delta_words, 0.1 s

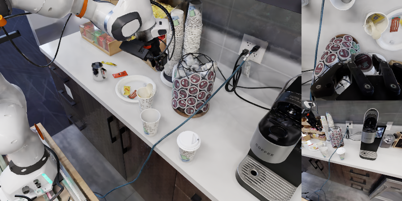R 30 582 823, 26 96 14, -70 8 71, 44. Camera 863, 0 69 72, 100 0 0

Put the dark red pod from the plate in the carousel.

R right 3 down 18 near 37 tipaway 11 cw 17 tipright 8 close 13
